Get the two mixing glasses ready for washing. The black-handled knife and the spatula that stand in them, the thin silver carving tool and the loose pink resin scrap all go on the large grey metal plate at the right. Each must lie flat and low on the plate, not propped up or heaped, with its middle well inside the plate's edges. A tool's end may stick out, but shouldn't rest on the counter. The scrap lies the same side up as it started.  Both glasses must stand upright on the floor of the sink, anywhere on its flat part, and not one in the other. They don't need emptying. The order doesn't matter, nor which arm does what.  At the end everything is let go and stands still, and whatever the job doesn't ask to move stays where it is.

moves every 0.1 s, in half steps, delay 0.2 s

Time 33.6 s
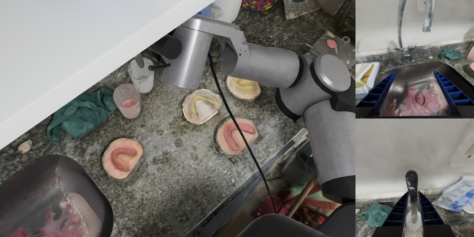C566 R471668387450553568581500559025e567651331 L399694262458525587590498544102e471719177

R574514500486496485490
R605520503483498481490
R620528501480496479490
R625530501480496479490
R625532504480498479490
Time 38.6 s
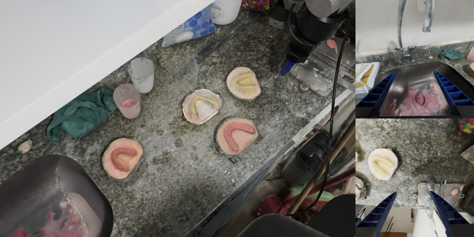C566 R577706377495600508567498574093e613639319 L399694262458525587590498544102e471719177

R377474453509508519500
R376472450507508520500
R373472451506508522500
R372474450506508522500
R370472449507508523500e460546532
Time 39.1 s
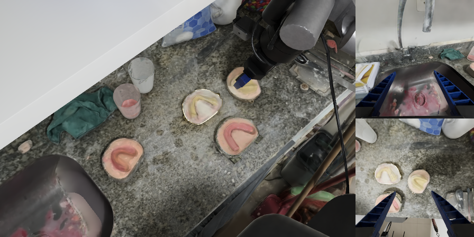C566 R546700364479597516575506566096e612638319 L399694262458525587590498544102e471719177

R370474449511510520500e444550537
R370474449512510519500
R369476451520510514500
R371478455524512510500
R371482455531510507500
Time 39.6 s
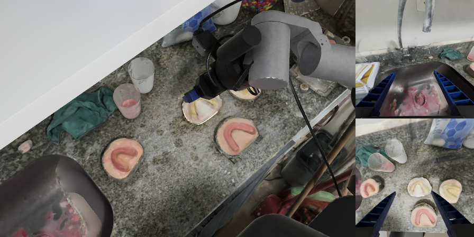C566 R515695352466590528582514555096e598647326 L399694262458525587590498544102e471719177

R373484460536512502500
R380490464532512500500
R388494474531514499500e355476478
R423512497522510499500e410472480
R452522518514502499500
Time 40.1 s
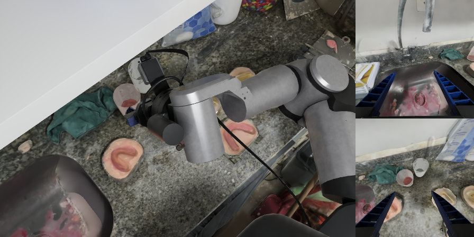C566 R484692344469577556590504544096e565652330 L399694262458525587590498544102e471719177

R476528530505502499500
R482528527
R492516518e500486500
R499504506e500482500
R500492507
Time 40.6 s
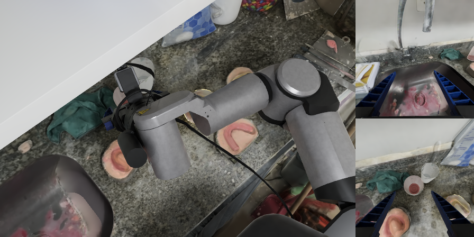C566 R474698347471572562591501542096e554650328 L399694262458525587590498544102e471719177

R500494504
R500494504
R500494504
R500496504
hold
hold
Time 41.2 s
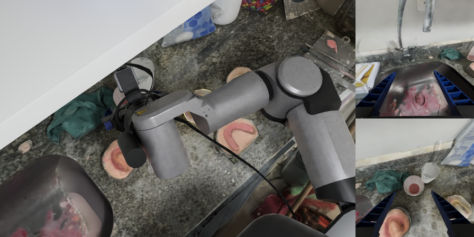C566 R474698348471572563591500542096e554649328 L399694262458525587590498544102e471719177

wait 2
R496508507
R494518515
R488536525
R482548531
R487544527e496510500
R490534517e497504498
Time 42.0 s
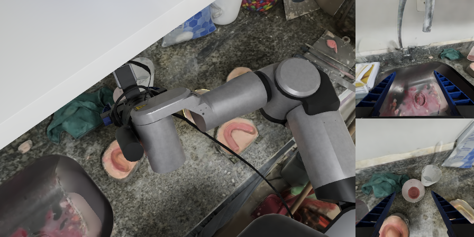C566 R472702353471571564591500542096e554650328 L399694262458525587590498544102e471719177

R494514506500500500460
R496504500500500500460
R496502495499500502470
R498502496499500502484
R498502496500498500484
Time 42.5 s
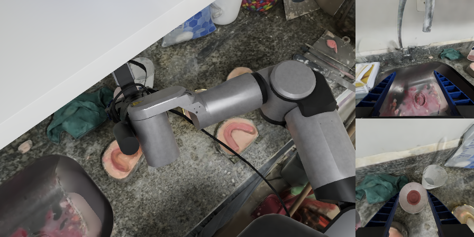C566 R470707356471572564591500541069e553651327 L399694262458525587590498544102e471719177

R498502496500498500484
R498482496
R499460497
R497442501
R498440503
R498462503
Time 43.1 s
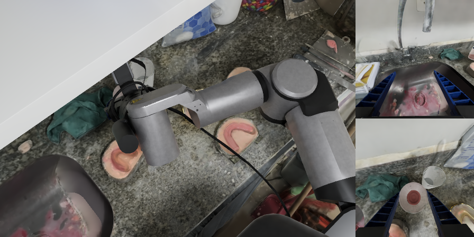C566 R470703356471572563591500542069e553650327 L399694262458525587590498544102e471719177

R500484504
R502496501
hold
hold
hold
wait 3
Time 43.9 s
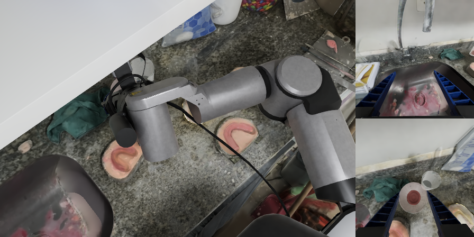C566 R470697356471572563591500542069e553646327 L399694262458525587590498544102e471719177

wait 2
R494494494500498500490
R486488487500494500490
R462480462500484500490
R441478438500476500490
R421478417499468502490
R415478408499464502490
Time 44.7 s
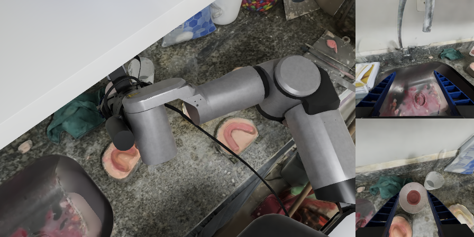C566 R466694351467572561588499548069e551645326 L399694262458525587590498544102e471719177

R412492405499462502490
R414504406500460500490
R417524408500460500490
R421536410500460500490
R430556415498460499490
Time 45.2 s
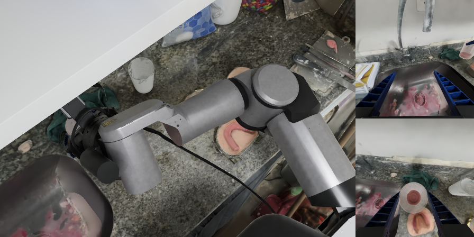C566 R444692328448572546566500575069e540645321 L399694262458525587590498544102e471719177

R434566419498460499490e468554479
R443582427498460499490e476564481
R448592426497460501490
R460604437498462499490
R464612442499462497490
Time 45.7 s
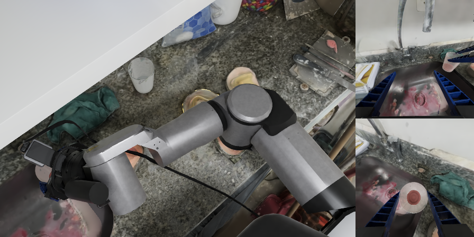C566 R427706306434571523533500594069e532656316 L399694262458525587590498544102e471719177

R464618447499468497490
R462620445499472497490
R459620448499482497490
R456620453498492499490
R467598465
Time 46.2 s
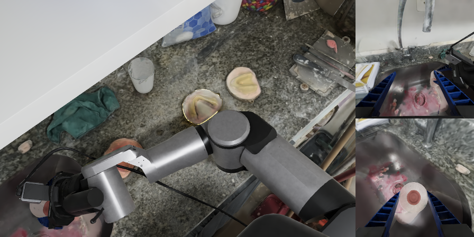C566 R416733292430571502503499600069e527669308 L399694262458525587590498544102e471719177

R483580481
R492548493
R500530496
R500512496
R502508497
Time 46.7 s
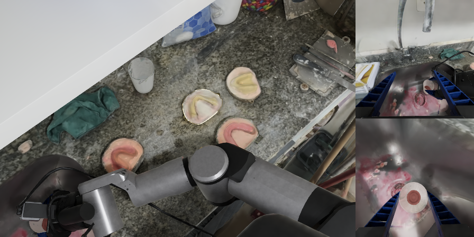C566 R409752286430572500501500600069e521678295 L399694262458525587590498544102e471719177

R500504496
R500504496
R500504496
R500502496
hold
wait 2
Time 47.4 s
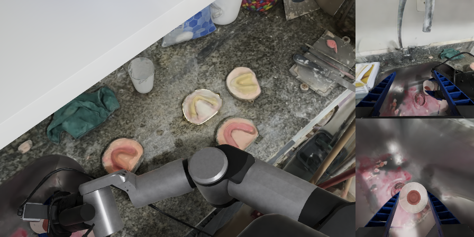C566 R410753286430572500501500600069e521679294 L399694262458525587590498544102e471719177

R501500498500500500518
R500500500500500500518
R500502500500500500513
hold
hold
hold
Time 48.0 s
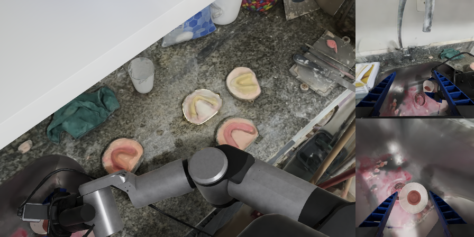C566 R409753285430572500500500600085e521678295 L399694262458525587590498544102e471719177

hold
R509488501
R514474499
R527450502
R536428502
R527412521507498492511
R515408537512496484511
